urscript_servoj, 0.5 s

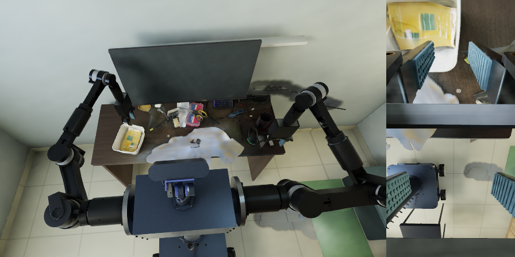R joints 29 3 -114 107 115 33, 278 -423 300, 0 4 -100, -2 -100 -4, 84. L joints -6 69 -43 87 -96 84, 558 305 174, -1 0 -100, 96 -28 0, 41. Camera -145 -32 1247, 50 -2 -87, -7 -100 -2
servoj([0.5129, 0.0572, -1.9897, 1.8635, 2.0081, 0.5747]) # right
rq_move(0) # right
servoj([-0.1071, 1.2027, -0.7565, 1.5244, -1.6738, 1.4678]) # left
rq_move(133) # left

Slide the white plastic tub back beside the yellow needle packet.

servoj([-0.1114, 1.1965, -0.7657, 1.5223, -1.6781, 1.4643]) # left
rq_move(126) # left
